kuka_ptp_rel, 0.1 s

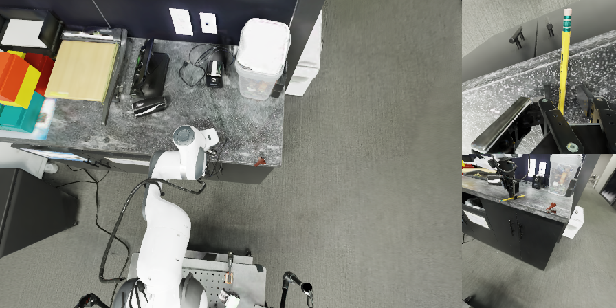R joints 10 60 -7 -63 2 131 22, 808 64 13, 15 -5 -99, 29 96 0, 34. Camera 538 -96 1039, 25 4 -97, 14 -99 0

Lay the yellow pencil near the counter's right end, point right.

PTP_REL {A1 0.28, A2 -0.98, A3 -0.15, A4 -0.36, A5 -0.08, A6 -0.85, A7 0.38}
GRIP(35.0)
